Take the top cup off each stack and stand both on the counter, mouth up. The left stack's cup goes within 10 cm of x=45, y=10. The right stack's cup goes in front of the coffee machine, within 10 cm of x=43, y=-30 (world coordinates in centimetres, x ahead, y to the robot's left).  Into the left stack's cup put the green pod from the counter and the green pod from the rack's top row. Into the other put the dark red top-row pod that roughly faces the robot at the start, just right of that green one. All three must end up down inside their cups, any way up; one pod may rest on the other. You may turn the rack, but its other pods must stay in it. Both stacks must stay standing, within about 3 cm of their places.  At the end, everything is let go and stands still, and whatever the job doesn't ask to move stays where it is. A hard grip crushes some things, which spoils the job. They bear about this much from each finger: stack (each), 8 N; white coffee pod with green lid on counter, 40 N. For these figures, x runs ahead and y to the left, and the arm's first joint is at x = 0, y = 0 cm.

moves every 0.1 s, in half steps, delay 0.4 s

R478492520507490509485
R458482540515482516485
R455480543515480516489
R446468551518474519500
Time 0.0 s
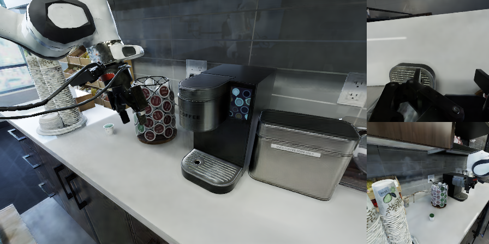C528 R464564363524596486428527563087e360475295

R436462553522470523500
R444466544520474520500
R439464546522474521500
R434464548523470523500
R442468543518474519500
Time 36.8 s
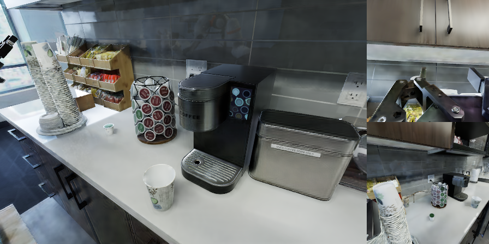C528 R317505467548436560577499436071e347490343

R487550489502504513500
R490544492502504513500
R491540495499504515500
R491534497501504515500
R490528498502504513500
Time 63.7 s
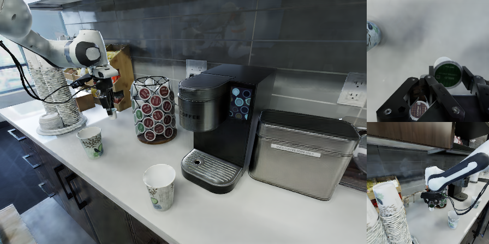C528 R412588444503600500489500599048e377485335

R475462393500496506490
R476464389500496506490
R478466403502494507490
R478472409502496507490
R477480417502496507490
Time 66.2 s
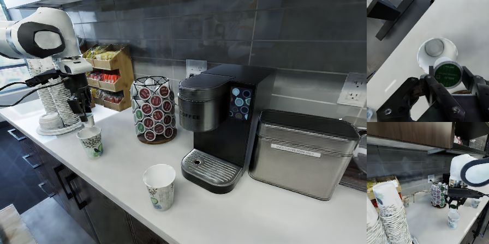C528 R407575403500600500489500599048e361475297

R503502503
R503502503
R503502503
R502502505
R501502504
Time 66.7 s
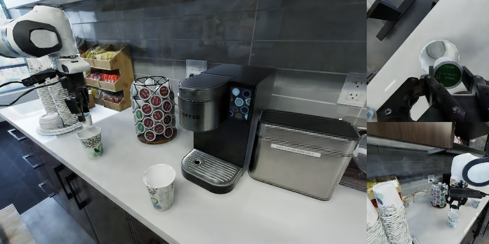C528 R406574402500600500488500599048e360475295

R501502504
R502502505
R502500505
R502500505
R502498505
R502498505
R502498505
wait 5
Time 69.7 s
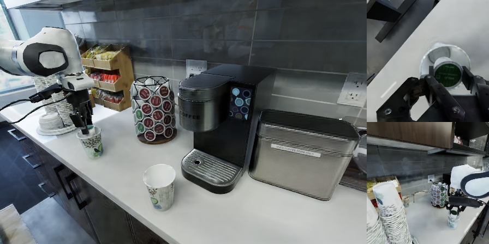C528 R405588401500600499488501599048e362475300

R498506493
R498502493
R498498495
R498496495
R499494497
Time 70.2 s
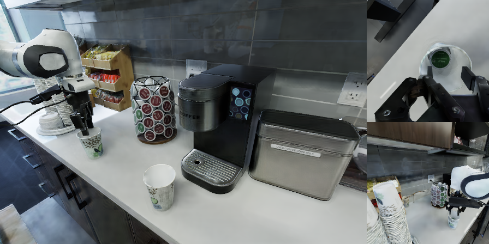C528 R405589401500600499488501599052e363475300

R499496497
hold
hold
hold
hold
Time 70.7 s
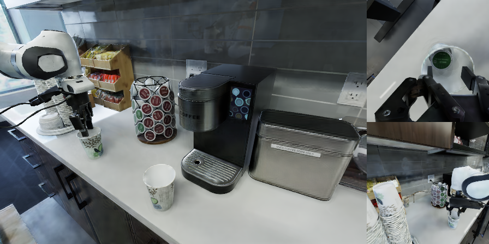C528 R405589400500600500488500599052e362475300

hold
R516466514504498489526
R532430524508498477526
R553424536511498464523
R567432543515498452514
R574454548516500449505
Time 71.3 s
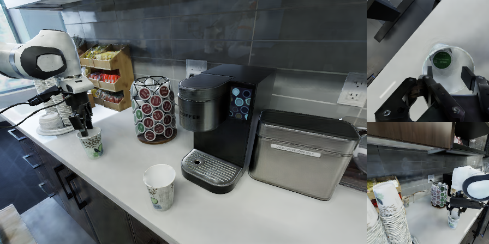C528 R405589400500600500488500599054e362475299

R573472550517500447500
R572476547518498449500
R568472546522496451500
R566456547526494452500
R561444548527492454500
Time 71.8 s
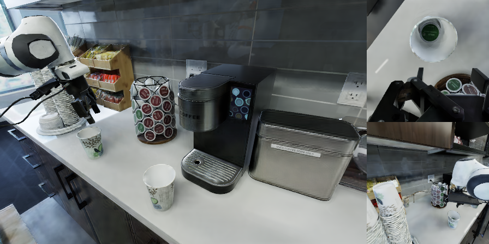C528 R415578407524597510485493599079e358475296

R558426544529490455500
R553412541531488456500
R550398539532486458500
R547390536534484459500
R532420524524490470500
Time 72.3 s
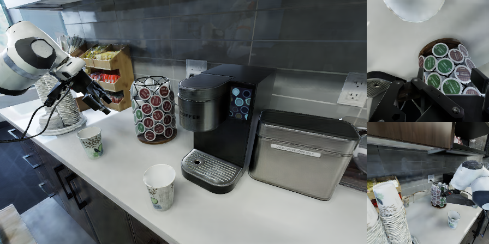C528 R427570417551582526477484596078e355475298

R519450513512496483500
R507474511507498492500
R502484513506498496500
R502486511
R505488510
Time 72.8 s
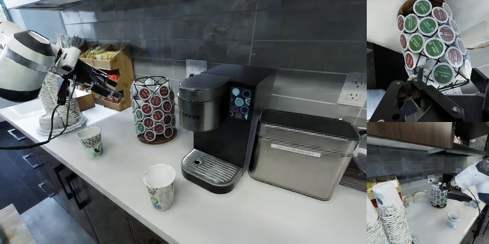C528 R436554422565562544464474590078e349476298

R505488508
R504492508
R502496505
R501500504
R501502503
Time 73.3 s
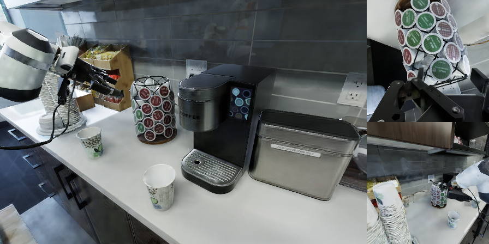C528 R436553423566559546462473589078e348476298

R501504503
R501504503
R501504503
R499504502
hold
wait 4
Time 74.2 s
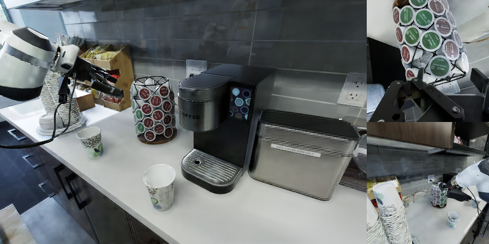C528 R436552424566558547462473588078e348476299

hold
R517512506
R530522511
R539530514
R535530515
R532524518
R525516518
R522510516
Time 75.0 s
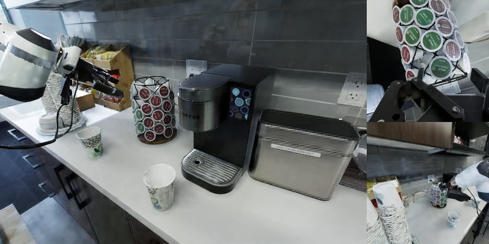C528 R438553424567558546462473588078e349476301

R518506515500502500500
R517506512
R514504509
R514504507
R517504506
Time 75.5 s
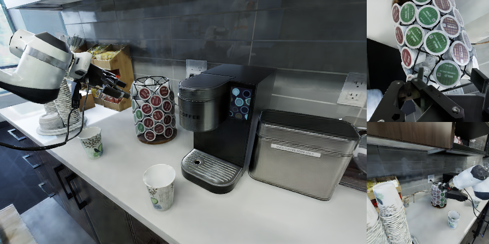C528 R444557426566559546462473589078e355476306

R515502505
R511500504
R508500503
R504498499
R503498497
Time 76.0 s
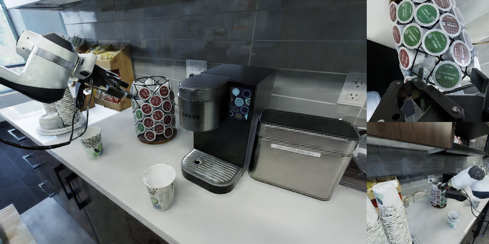C528 R446558428566559546462473588078e358476308

R503498497
R503498497
R503498497498502499460
R501498498500500500460
R501500498500500500460
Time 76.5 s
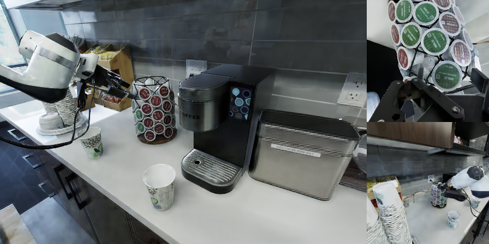C528 R447558429566559547462472588078e359476308

R501500498500500500460
R501500498500500500460
R501500498500500500460
R501500498500500500460
R501500498500500500460
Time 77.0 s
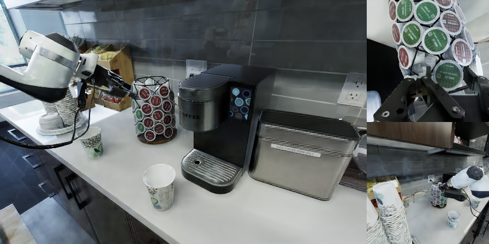C528 R447558429567559546463473589052e359476308

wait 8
R479496486
R459490477
R436484464
R416478457
R404494448490498505490
R402512441481498510490
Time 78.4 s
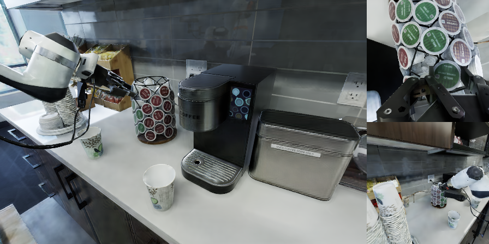C528 R447558428567559546463473589048e358476308

R417524442478498513490
R426546446470496519490
R434562448463496525490
R450554463469496521490
R448554466468492524490
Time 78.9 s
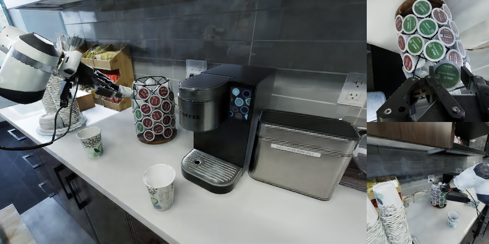C528 R434558423565563544464475590048e350476300

R445556465466490530490
R438554460462488540490
R433548461463486544490
R430534464466484547490
R431524467467484550490
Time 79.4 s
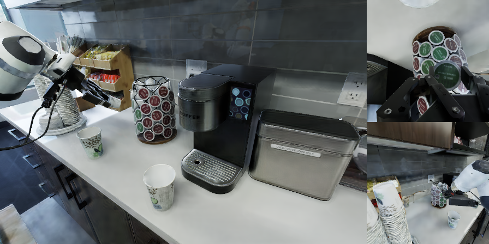C528 R425566415556577531466487593048e351476293

R434514470472484549490
R439506476475484544490
R445504482481486540490
R458504493487488529490
R463502497489490526490
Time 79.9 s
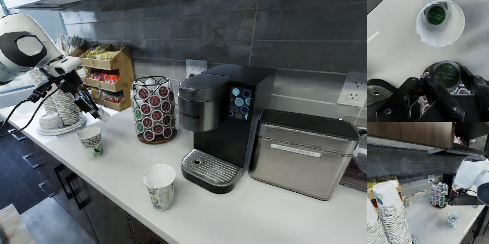C528 R415573406533593514464498593047e356476290

R465502498491490524490
R465500498491490524490
R465498498492490523490
R467498499492490523490
R464498500492490523490
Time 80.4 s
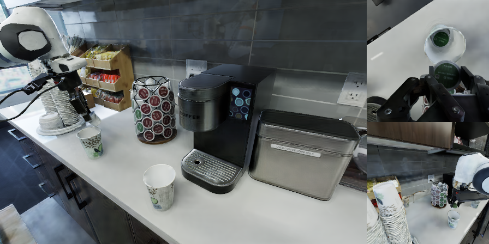C528 R409574401516599506460501592047e358476289

R467498503494492521490
R472498507496492518490
R478498509497494514490
R479500511498494510490
R481500512500494511490
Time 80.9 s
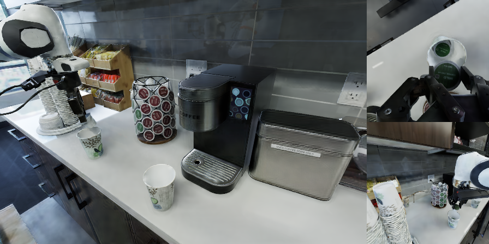C528 R406574398507600501458502591047e360475289

R481500512501494509490
R486498510499496508490
R492498505
R496500505
hold
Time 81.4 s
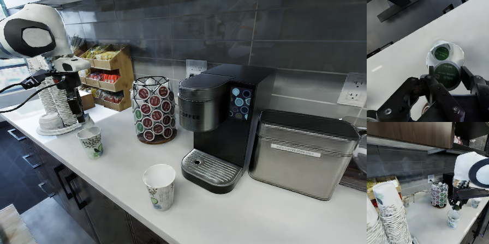C528 R405574398503600500457501590047e360475290

hold
hold
hold
hold
R501524498
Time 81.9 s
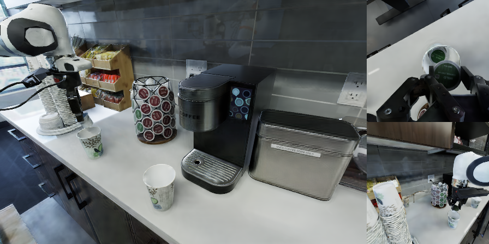C528 R403573399500600499455500589047e361475292

R501544496
R501558496
R503558499
R502554501
R502546501
R502540501505500498490
R503534499505500498490
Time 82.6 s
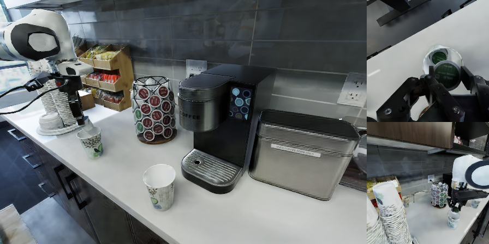C528 R403578399499600498455501589047e362475293

R503530499505500498490
R503524499505500498490
R503524499505500498490
R503526499505500498490
R503524499
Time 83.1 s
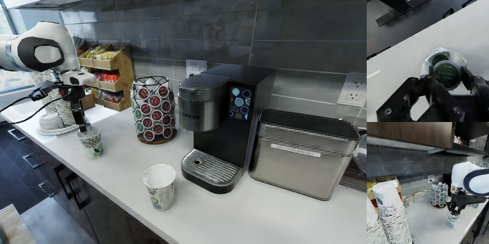C528 R403585399499600497455502589047e363475296

R503520499505500498514
R503514499505500498505
R503510499505500498505
R503508499
R503508499
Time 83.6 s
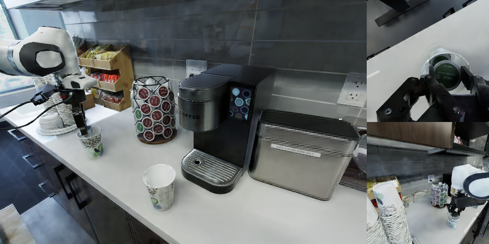C528 R403587399499600498455502589047e364475297

R503508497
R501504496
R501500496
R501496496
R503496497
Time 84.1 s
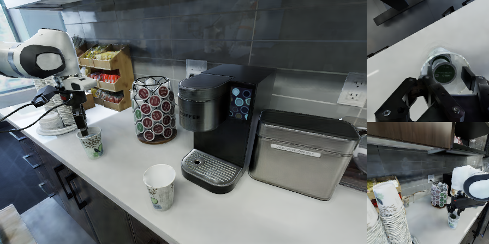C528 R403589399499600499455501589052e364475297

R503496497
R501496498
hold
hold
hold
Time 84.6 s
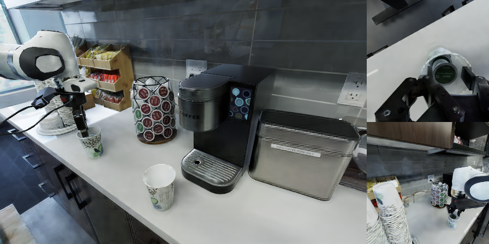C528 R403589399500600500455500589052e364475297

hold
hold
R516468502504490495526
R532436505509482493526
R553432506517472487523
R569440508521464484514
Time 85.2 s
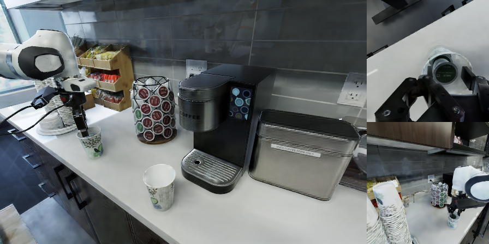C528 R403589399500600500455500589052e363475296

R581464506522460480505
R582486504522460480500
R582498502521460478500
R580498503521458478500
R580488503521458476500
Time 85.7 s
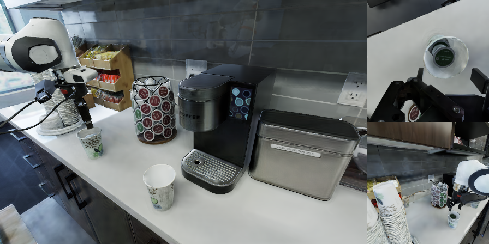C528 R410580401504599510443494582079e362475291

R580478503524460475500
R578466503525460473500
R575458504525460473500
R568450506523462472500
R565446509525464471500
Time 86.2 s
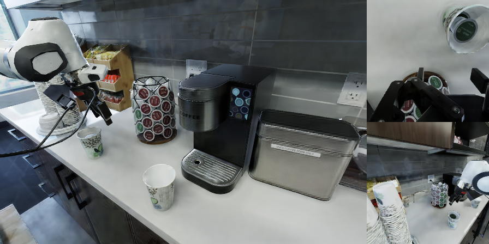C528 R425578402512596527423491563078e363476288

R561444509525464471500
R557446508525464471500
R553448506525466471500
R550450508526466469500
R548452509526468469500
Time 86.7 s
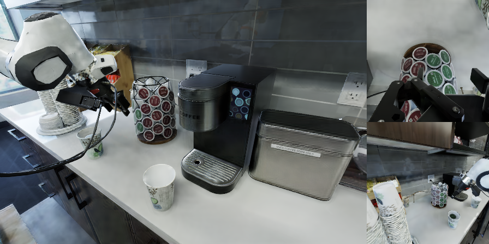C528 R441569403521587545410499543078e366477282

R546452508526468469500
R543452509526468469500
R543452509527468467500
R526464510519476477500
R509478510511484487500
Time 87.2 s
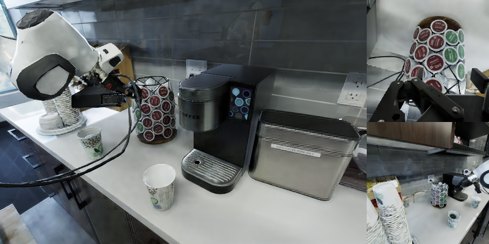C528 R453560402527573563404514525078e372479275

R498486510506490494500
R498492512504494495500
R500496511503496497500
R503496510
R504498508
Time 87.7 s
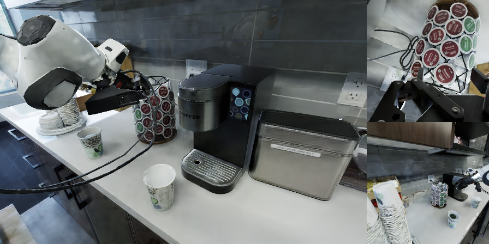C528 R460554402528561574404525514078e382484267

R505496504
R504494501
R504494501
R504494501
R504496501
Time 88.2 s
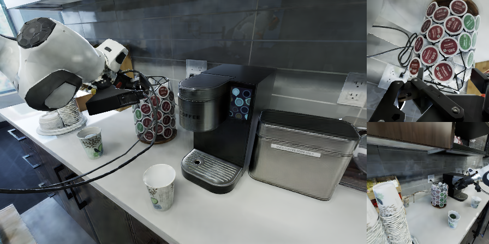C528 R459553403527560576404526513078e383485266

hold
hold
hold
hold
hold
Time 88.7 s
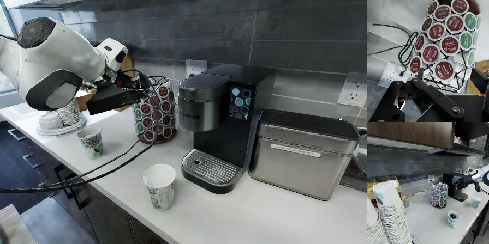C528 R459553403527559576405527513078e384485265

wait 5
R503514520
R504522536
R506526547
R510522542
R514516539
R516510531
R516506527
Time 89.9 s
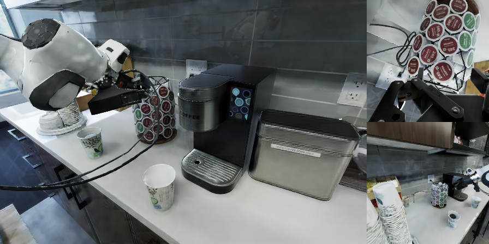C528 R459554406525560576404526511078e386485267

R515504524503506499500
R513502522504506499500
R511502517504506501500
R512502515504506501500
R511500517504506501500
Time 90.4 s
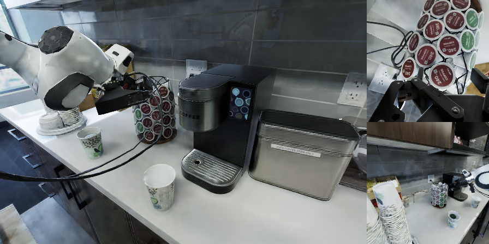C528 R459558412525561575404527510078e390483274

R510500514504506501500
R509498510504506501500
R509498505504506499500
R508498501504506499500
R508498501504506501500
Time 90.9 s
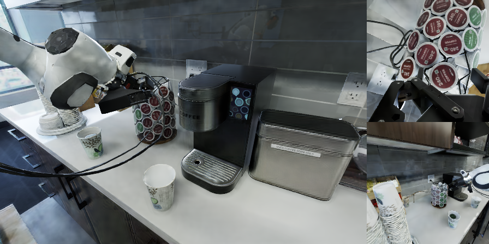C528 R460558415525561575404527509078e392483278

R506498500504506501500
R504498501504504501500
R502498501502502501460
R500500500502502501460
R501500498500500500460
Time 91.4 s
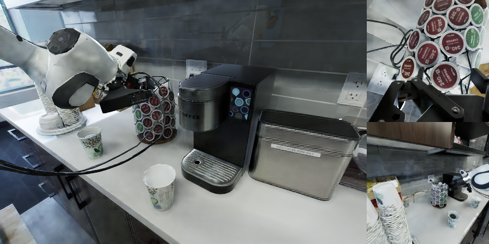C528 R461558416526561575404527510078e392483279

R500502500501500498460
R498502499500500500460
R498502499500500500460
R496502499500498500460
R496502499500498500460
